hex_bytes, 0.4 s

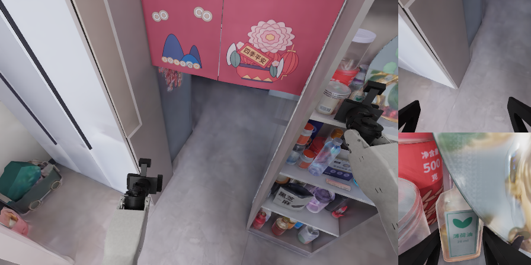R 528 415 529, 48 21 85, 87 -2 -49, 43. L -216 737 444, -6 61 79, 99 12 -1, 89. Base. Camera 459, 0 72 69, 100 0 0

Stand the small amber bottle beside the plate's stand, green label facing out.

7FD81786E79C95784C97E800800800800800800022800800800
